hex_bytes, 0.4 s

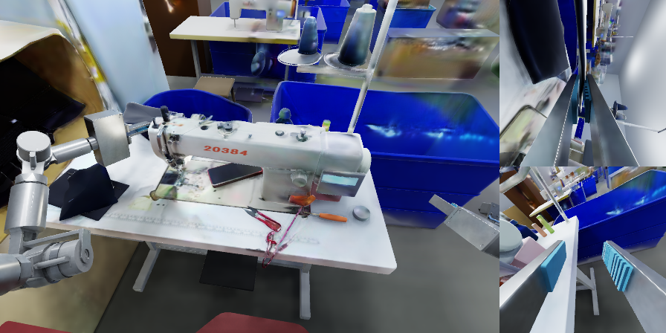R 463 468 328, -3 41 91, 91 39 -15, 44. L -344 465 641, 54 25 81, 10 -97 23, 5. Base. Head 9 46. Camera 586, 0 71 70, 100 0 0

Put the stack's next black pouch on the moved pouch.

80080080080080080066CB9589E0F07F48558B6FFF800800816800800
